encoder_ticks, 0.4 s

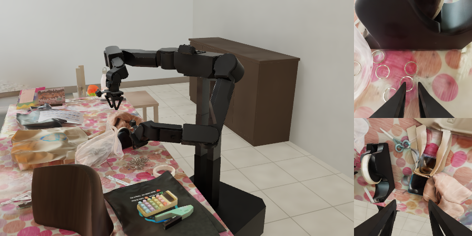R joints -87 65 97 -126 -102 -69 68, 450 -310 191, 4 0 -100, -16 -99 0, 47. L joints 38 -7 -55 77 39 -47 -61, 485 -106 27, -5 -58 -81, -99 11 -2, 17. Torso joints 80. Base. Camera 1556 1134 778, -70 -63 -34, -67 75 0
1054,2785,3147,617,887,1258,2825,47,2480,1963,1428,2926,2488,1517,1354,17,80,0,0,2048

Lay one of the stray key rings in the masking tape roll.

1053,2785,3150,617,884,1258,2822,48,2478,1966,1427,2924,2486,1517,1356,16,80,0,0,2048
